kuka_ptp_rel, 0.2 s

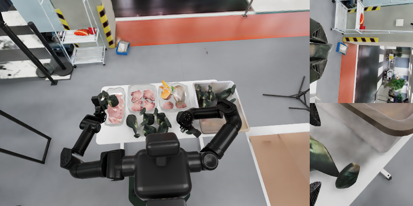R joints 76 -134 -49 -119 53 -45 67, 364 -273 84, 30 -34 -89, -60 66 -46, 95. L joints -7 66 -13 -107 73 10 24, 611 417 252, 96 4 -28, 6 -100 7, 24. Camera -132 31 1374, 49 -2 -87, -5 -100 -1

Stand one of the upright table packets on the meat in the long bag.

L: PTP_REL {A1 -8.25, A2 -3.51, A3 -4.25, A4 7.68, A5 -3.54, A6 2.94, A7 -8.04}
L: GRIP(0.0)
